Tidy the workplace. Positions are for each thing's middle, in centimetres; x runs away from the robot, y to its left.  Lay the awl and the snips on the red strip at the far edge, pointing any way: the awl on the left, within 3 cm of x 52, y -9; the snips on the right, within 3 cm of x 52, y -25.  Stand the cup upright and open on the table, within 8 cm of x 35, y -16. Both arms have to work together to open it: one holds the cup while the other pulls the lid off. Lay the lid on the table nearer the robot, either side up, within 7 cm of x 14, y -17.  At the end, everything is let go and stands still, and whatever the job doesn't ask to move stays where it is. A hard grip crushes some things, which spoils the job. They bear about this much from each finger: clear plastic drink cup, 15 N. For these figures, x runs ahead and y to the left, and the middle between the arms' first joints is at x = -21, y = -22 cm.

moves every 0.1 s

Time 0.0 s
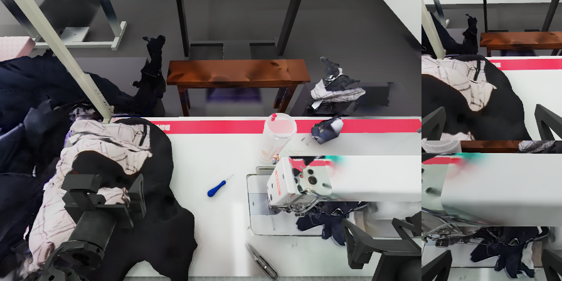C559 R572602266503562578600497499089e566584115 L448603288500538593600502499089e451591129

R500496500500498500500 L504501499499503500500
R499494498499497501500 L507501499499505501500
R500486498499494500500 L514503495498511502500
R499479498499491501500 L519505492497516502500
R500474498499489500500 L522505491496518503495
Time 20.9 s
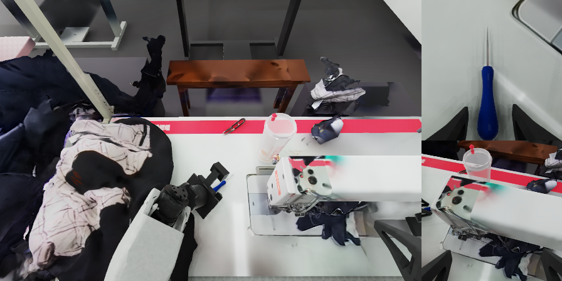C559 R572583265481564575597500525089e646550136 L500653294545582537565499424043e444600170

L498503500500499501495
L498502500500500501490
L498502500500500501490
L498502501500500501490
L499501501500500500490
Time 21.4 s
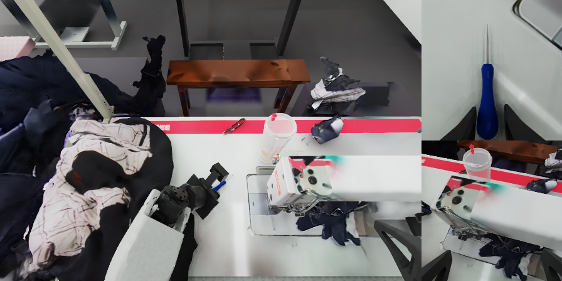C559 R572583265481564575597500525089e646550136 L499653294544582537565499424026e444600170

L499501501500500500490
L499500500500500500490
L500500500500500500490
L500500500500500500495
L500500500500500500495
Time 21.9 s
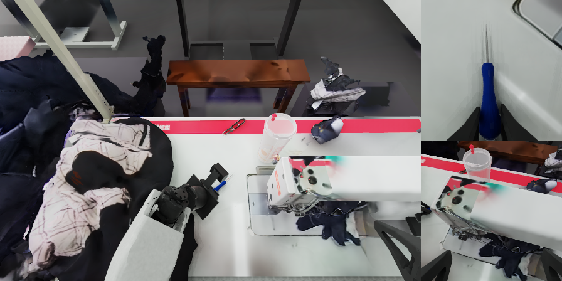C559 R572583265481564575597500525089e646550136 L499654294544582537565499424020e444600170

L500500500500500500495
L500500500500500500505
L499495502
L498489505
L497480509
L496471513e502500509
L496472514e505501508
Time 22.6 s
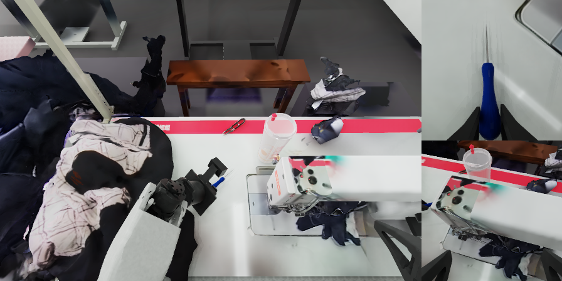C559 R572583265481564575597500525089e646550136 L497648296543583536565499424020e443600172

L497478512
L502489505
L503495501
L501498500
hold
hold
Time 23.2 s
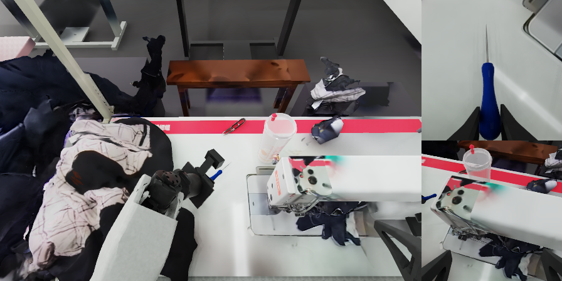C559 R572583265481564575597500525089e646550136 L496644299543582537566499425020e444600174

hold
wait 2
L497499506
L494499513
L487497525
L483497533e505499527
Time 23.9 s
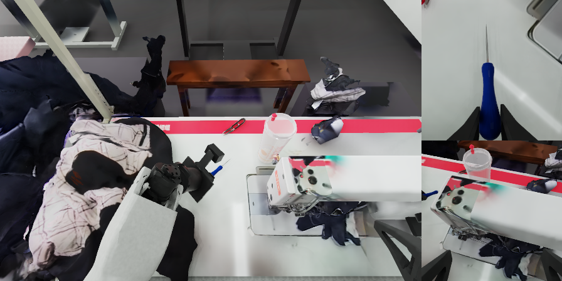C559 R572583265481564575597500525089e646550136 L495643303544582536565498424020e444599179

L482497531e506499524
L482496533
L488497531
L487498531
L483498534
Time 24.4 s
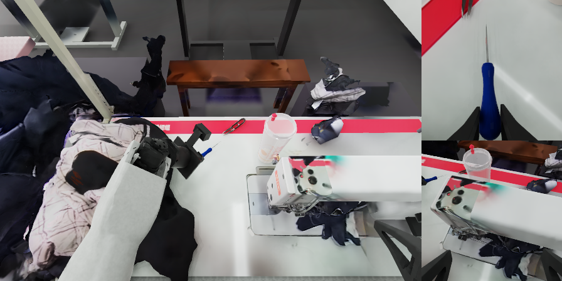C559 R572583265481564575597500525089e646550136 L488642318544582536565499424020e445598192

L481499536e504494530
L479501534e505494529
L481502534
L486503534501499500500
L487504532
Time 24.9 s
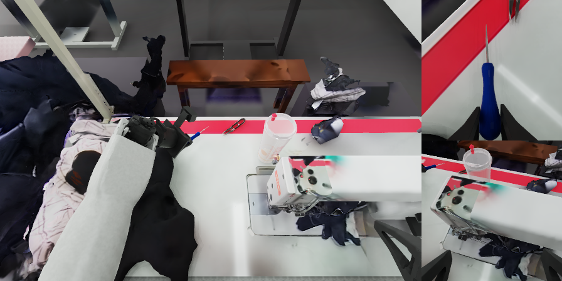C559 R572583265481564575597500525089e646550136 L478643333543582537566500425020e445595205

L487506530
L487508528
L487509524
L494505514
L497507509
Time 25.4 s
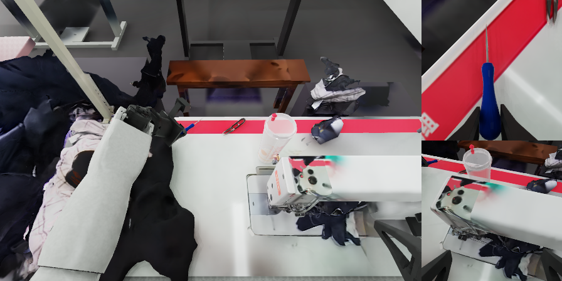C559 R572583265481564575597500525089e646550136 L473646345542582538566500425020e445591216

L498510507
L498513506
L497510505
L498507506
L499504505
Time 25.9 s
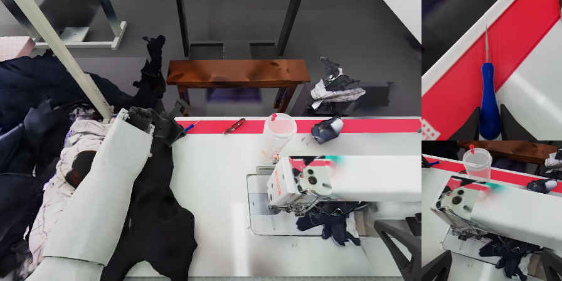C559 R572583265481564575597500525089e646550136 L472651347542583537566500425020e446590219

L499505504
L499506504
L498507504
L499505503
L500502502
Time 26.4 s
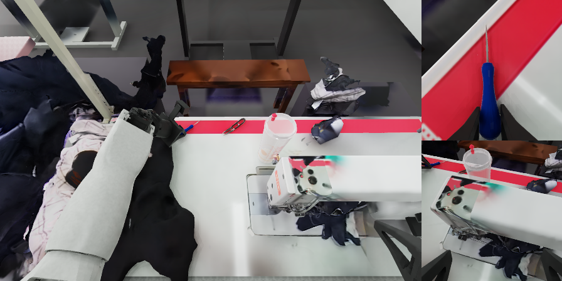C559 R572583265481564575597500525089e646550136 L471653348542582537566500425020e446589221

hold
hold
hold
L500500501500500500525
L500500501500500500525
L500500500500500500517
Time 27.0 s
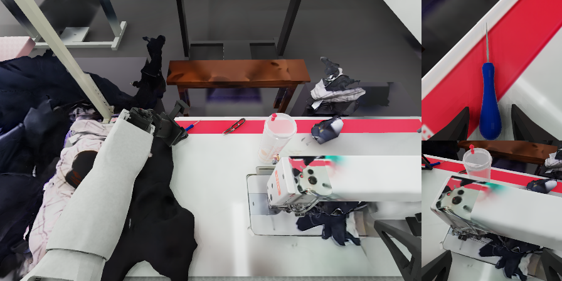C559 R572583265481564575597500525089e646550136 L471654348542582538566500425042e447589221

hold
hold
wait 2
L498493498
L496486497
L498473493501502498500
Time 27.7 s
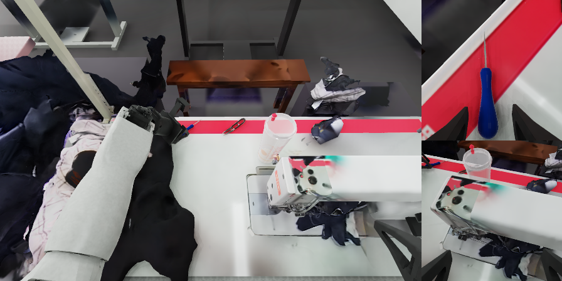C559 R572583265481564575597500525089e646550136 L472649348544581538566500424044e446589220

L499467488502503497500
L509472483504505495511
L519480482505507493511
L520489484504506493507
L524492483504506493511
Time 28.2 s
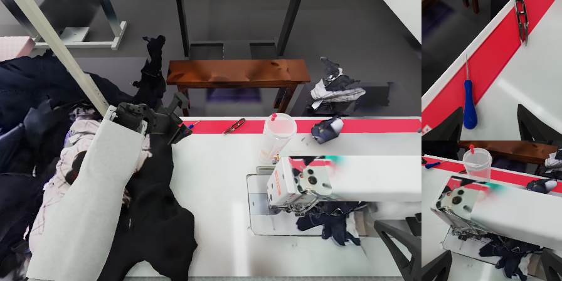C559 R572583265481564575597500525089e646550136 L477637342555574539559499419056e444592212

L530490482505508491510
L530489483505508491506
L529491485505508492509
L531490484506508491509
L529491485505507491506
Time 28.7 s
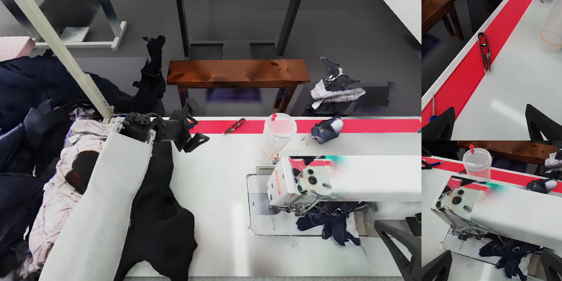C559 R572583265481564575597500525089e646550136 L492631335570560537547499412071e447595207

L531494485504508491507
L534495486503509490507
L530494488503507491500
L532495488503507491506
L535496486503509490506
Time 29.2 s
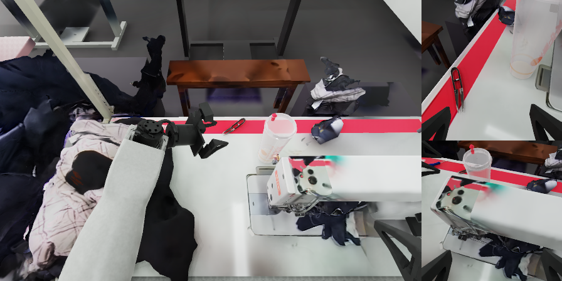C559 R572583265481564575597500525089e646550136 L505627330582547532537500407079e452596204

L532498487502508491500
L527498489502506492506
L522496492502505493505e503500501
L519497493502505494500e500499502
L514501494501504496500
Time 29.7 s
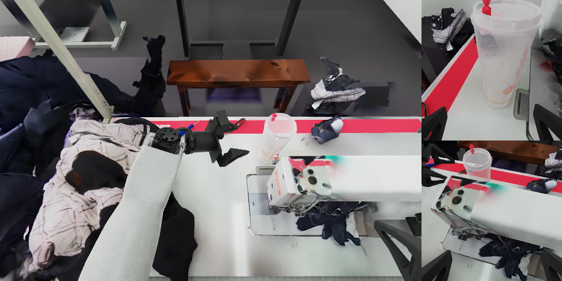C559 R572583265481564575597500525089e646550136 L520626324592532523525498403087e456596204

L508500497501503497500
L506497499501502498500
L506498498501502498500
L507498497501502498500
L508499497500502498500
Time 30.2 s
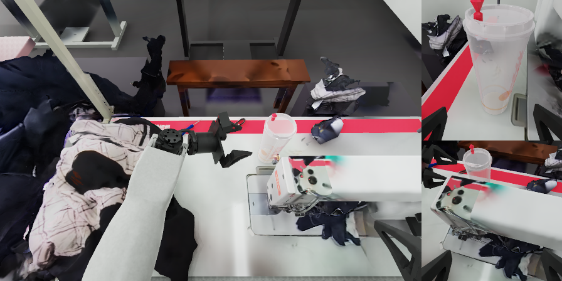C559 R572583265481564575597500525089e646550136 L523625323594528521522499402087e457595205

L508499497500502498500e496499503
L506499498501502498500e495499503
L502500499
L497501502
L496501502
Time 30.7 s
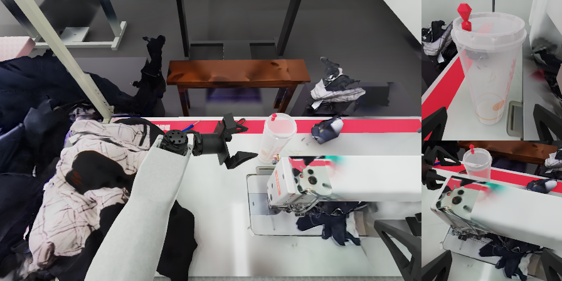C559 R572583265481564575597500525089e646550136 L527625321595525518519499402087e457595205

L498501501
L498501500
L498501500
L498501500
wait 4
L509505502500500498500
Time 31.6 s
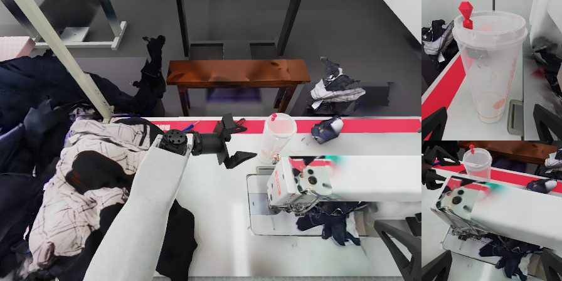C559 R572583265481564575597500525089e646550136 L526625322595526518519500402087e458595206

L519509505500500497500
L529513507500500496500
L539511507501500494500
L534507505501500495500
L530502505500500497500e507494513
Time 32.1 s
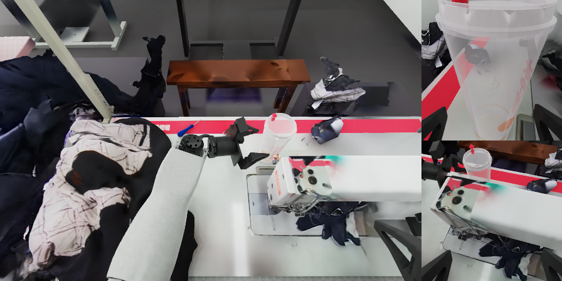C559 R572583265481564575597500525089e646550136 L538632324596520520520499402087e465593211

L527499505e502495513
L513498506
L506498507500499500495
L509499504500500500495
L509500501500500499483
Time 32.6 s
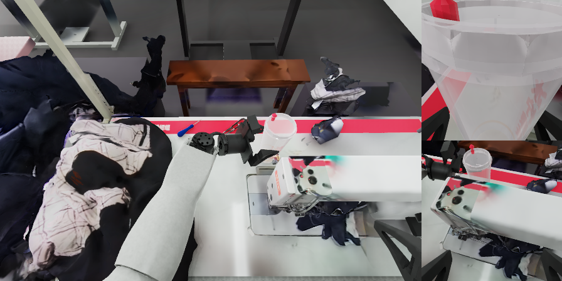C559 R572583265481564575597500525089e646550136 L544632326596520519520499402079e465591214

L506499500500500499486e498499503
L504498500500500499493e497500502
hold
L498499502
hold
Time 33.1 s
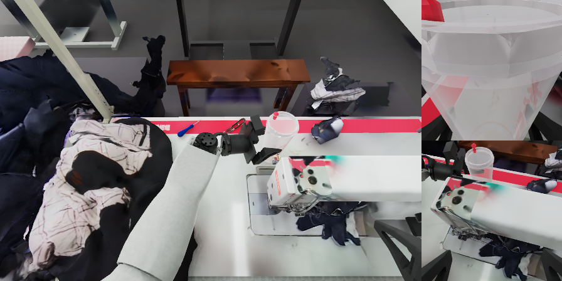C559 R572583265481564575597500525089e646550136 L546631326596519519520499402070e465591215

L498493500
L495487501
L490484501
L488484502
L491491501e487501500
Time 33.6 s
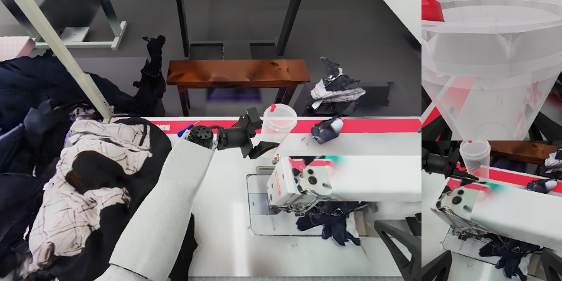C559 R572583265481564575597500525089e646550136 L543624328596518520520500402070e463592215

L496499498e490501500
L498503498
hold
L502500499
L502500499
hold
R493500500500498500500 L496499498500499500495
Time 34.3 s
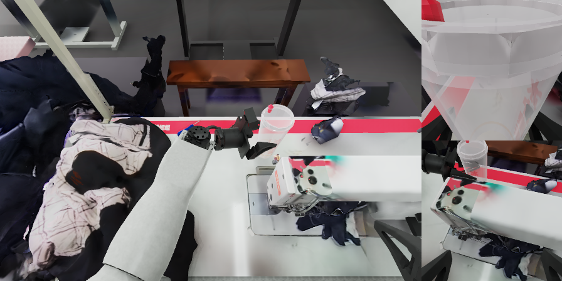C559 R572584264481564574597500525089e646550137 L541625327596519519520500402070e459592214

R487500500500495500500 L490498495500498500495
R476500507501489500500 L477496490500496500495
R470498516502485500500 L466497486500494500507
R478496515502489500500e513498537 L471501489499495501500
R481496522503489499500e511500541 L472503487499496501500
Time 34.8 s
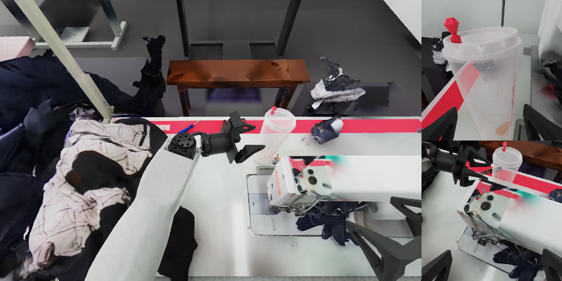C559 R560584267468563570592501540089e650550147 L531623324595519526527499404066e454595205

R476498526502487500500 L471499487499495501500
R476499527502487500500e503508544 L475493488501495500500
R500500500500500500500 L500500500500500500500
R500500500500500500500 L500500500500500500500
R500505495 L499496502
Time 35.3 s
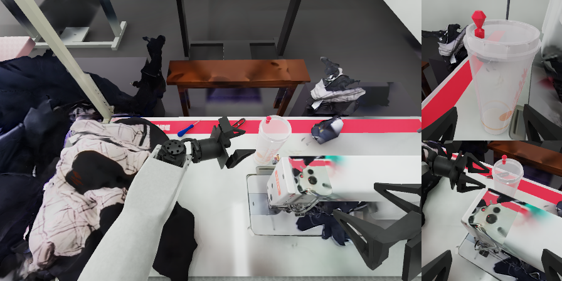C559 R556585271463563568588501547089e651550155 L525622321593520530531499405066e451597200

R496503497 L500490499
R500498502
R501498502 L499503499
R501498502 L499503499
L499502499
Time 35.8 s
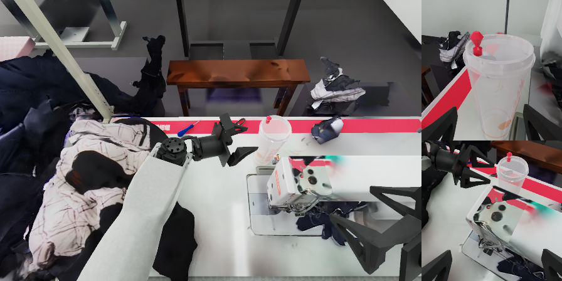C559 R556586270462563568588502547089e651551155 L526620321594519530531500405066e451597200

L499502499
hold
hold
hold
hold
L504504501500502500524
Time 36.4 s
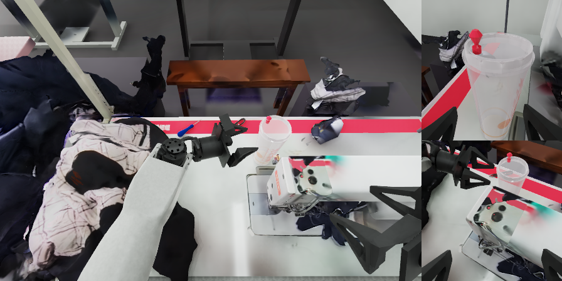C559 R556585270462563568588502547089e651551155 L526620321594519530531500405071e451597200

L508508501500503500524
L514516502499505500514
L521515504500508500500
L525513506501507500500
L523509508501505500500
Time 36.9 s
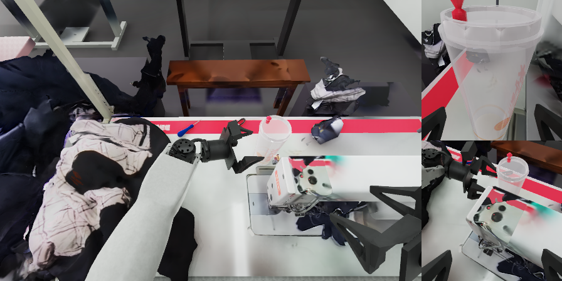C559 R556585270462563568588502547089e651551155 L532629322596519522522499403089e454595207

L523505507500503499495
L524502507500502500495
L521499505501501500495
L518498504
L509497503501500499485
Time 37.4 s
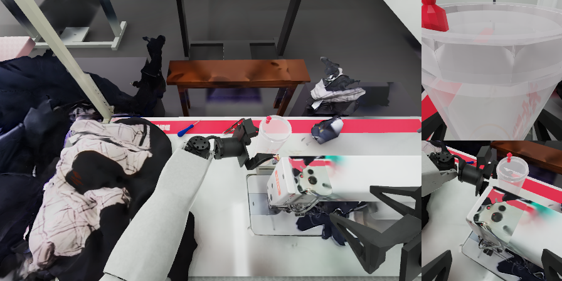C559 R556585270462563568588502547089e651551155 L541631324596519520520499402080e460593212

L503499502500500500486
L501498502500500500492
L500498501
L500498502
L500498502
L497492502
L494486502
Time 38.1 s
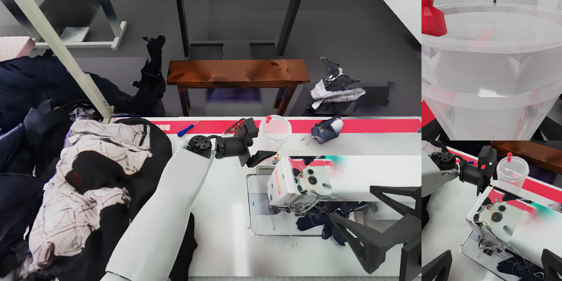C559 R556585270462563568588502547089e651551155 L542630324596519520520499402071e460593212

L490484502e485501499
L488484501e484501499
L488492501
L495497501
hold
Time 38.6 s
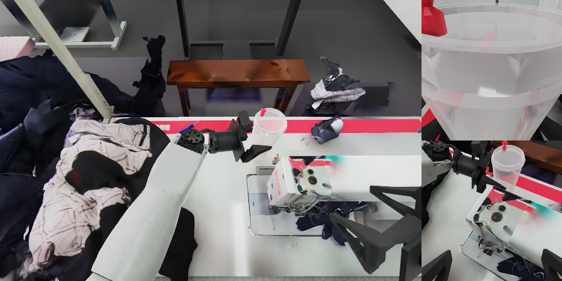C559 R556585270462563568588502547089e651551155 L537625325596519520521500402071e455593212

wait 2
L501501498
R495500505500497500500 L496499497
R490500509501495500500 L490498495500498500500
R482498520502491500500 L481496492500496500500
R478497527502488500500e498510540 L473498489500494500500
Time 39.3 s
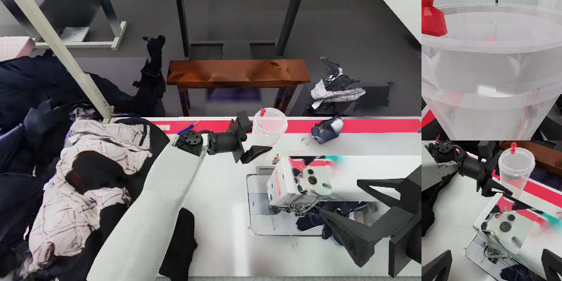C559 R551585273456563565584502555089e651553161 L535622323596518522523500403071e454594208

R479496527502488501500e499506541 L473502491499495501500
R476494532502486501500e497508546 L473501490499495501500
R472495535503484500500e493511551 L473497490500495500500
R471495536503484500500e491512552 L475494490501495499500
R467495540503481500500e487513557 L474497489500495500500
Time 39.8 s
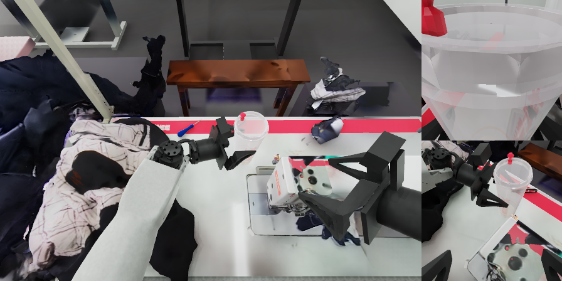C559 R542585282445561557574503568089e650556174 L523621319593518530531500405071e447597198

R463496543503479501500e483514562 L471499488499494501500
R463496543503480501500e482513562 L473498489500495500500
R460498546503478501500e479512567 L474497489500495500500
R457499548503477501500e475512571 L475498489500495500500
R458499547504477500500e474510569 L478496490500495500500
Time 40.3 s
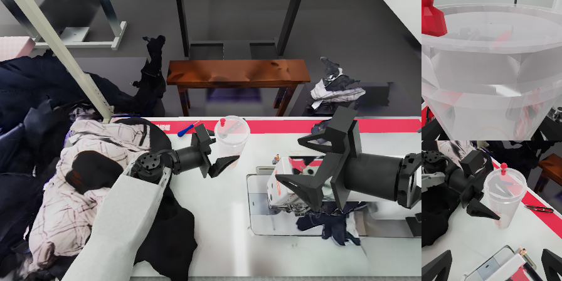C559 R534586290435560548561503579089e646559188 L512619315591518538538500408071e441598188

R459499546504478500500e473508567 L483499493500497500500
R462499543504479501500e473506563 L490500495500498500500
R466498539503482501500e475504556 L493500497
R472498533503485500500e478502547 L495498498
R478497527503489500500e482501537 L494498499
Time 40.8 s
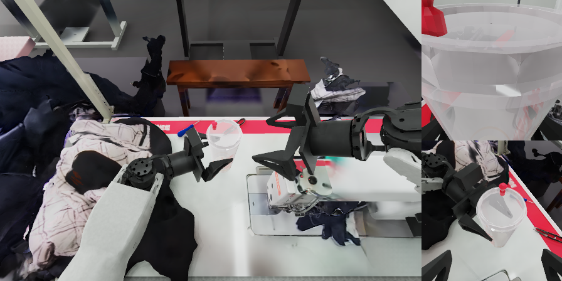C559 R521587303425558532540501592089e638561206 L507619313589519541541500409071e439599184

R485496519502493500500e488500525 L495499499500499500500
R492497512501497501500 L496500499
R494500507501497500500 L498500499
R494503503500497500500
R495503506500497500500
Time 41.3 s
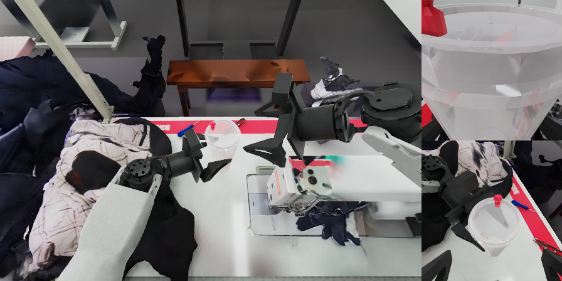C559 R518587307423558527533500594089e634561214 L506618312589519541542499409071e439599183

R494499506
R496499505
R497500500
R499502499
R499502499
R499502499
R499502499
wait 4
R493507502
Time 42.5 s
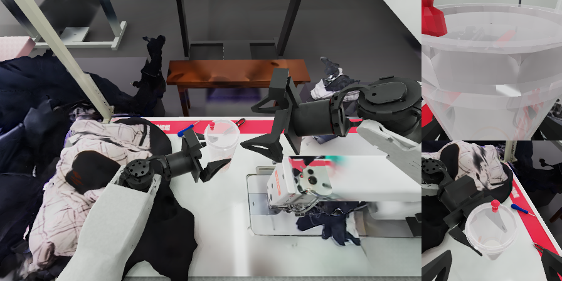C559 R516587309422557527532499595089e632562216 L506618312589519541542500409071e439599183

R486515504
R476522504
R471523505
R479515505
R483510506
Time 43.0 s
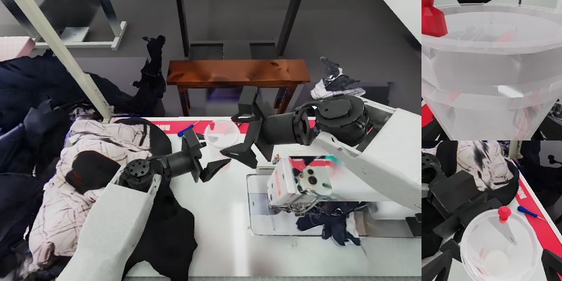C559 R506597310422557526531500595089e624568219 L506619312589519541542499409071e439599183

R484509507
R486507507
R486507505
R492503502500500500492
R498499502501500500492
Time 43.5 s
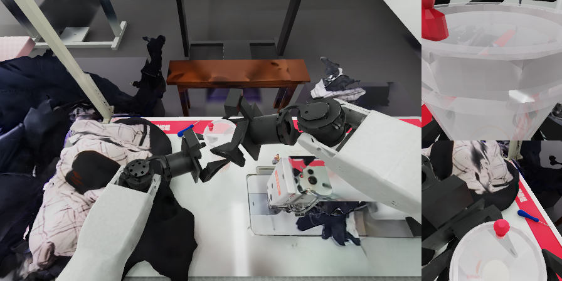C559 R501600313422557526532500595085e620570221 L506619312589519541542499409071e438598183

R500498501501500500494
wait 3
R501495501
R500491501
R500484501
R500477501
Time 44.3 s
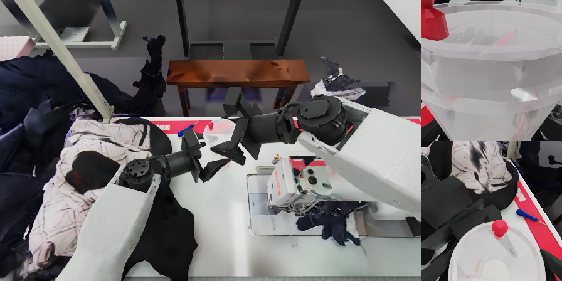C559 R501599313423558527532499595083e620570221 L506617313589518541542500409071e438598183

R500477501
R499478502 L499504500
R500487502 L499504500
R501497500
hold
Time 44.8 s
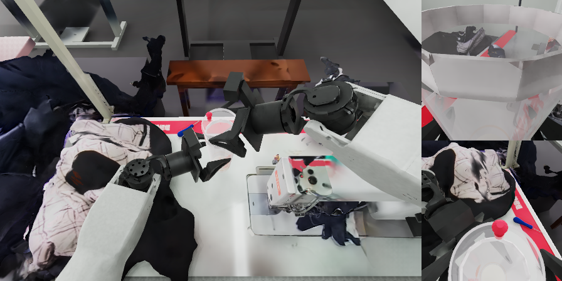C559 R500591313422557527532498595083e620568223 L506618313589519541542500409071e438598183

R502501500
R502501500
hold
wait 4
R504496496 L500503500500496500500
R508491491500502500500 L500506500500492500500
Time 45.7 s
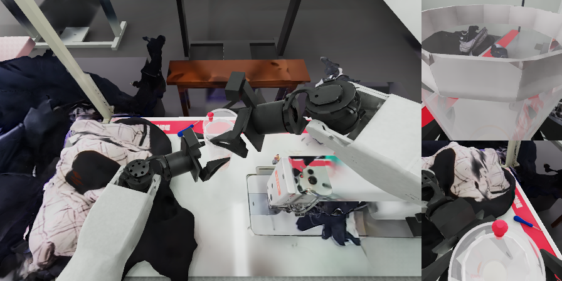C559 R501590313422557527532498595083e621568222 L505619314587519545546500411071e439599182

R511488479500504500500 L500511499499487500500
R511489469500505500500 L503513497499485499500
R508496469499503500500 L505510496499489499500
R503501468498503500500 L505510496499490499500
R500501465499504500500 L501509499500488500500
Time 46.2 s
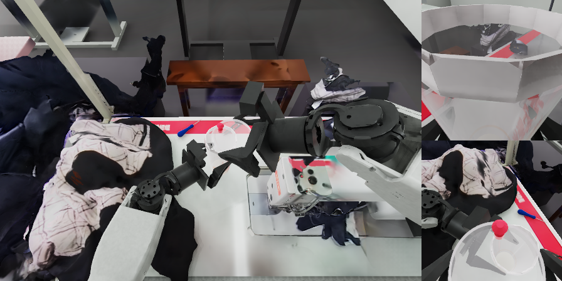C559 R506586302424557532538499592083e628568213 L505625313577520561562499422071e446600173

R499502461500504500500 L500508500500487500500
R496505457499503500500 L503508498500489499500
R497511460499505500500e510503473 L503511497500490499500
R497510466499504500500e509501477 L503509498500491499500
R499519470499503500500 L502507499500495500500
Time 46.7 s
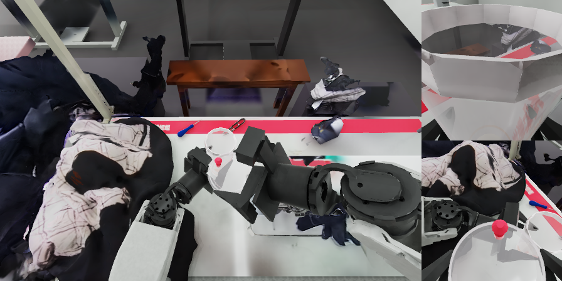C559 R504588283427557538546499589083e631571200 L505628314563520575577499436071e455600167

R499526476500505500500 L501506499
R498529478499505500500 L500505500
R497533477499504500500 L499505500
R497533481500504501500 L499503501
R498535483500504501500 L499502501e493500501
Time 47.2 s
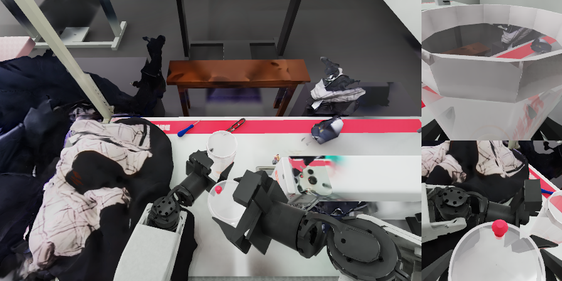C559 R504602274431557544553499585083e631574189 L505631313562520576578499437071e456600166

R498537481499504500500 Le492500501
R497536482499505500500 L497501501
R496534483500505501500 L498501501
R497536486500505501500 L499500501500499500508
R498538488499505500500 L499501501500499500508
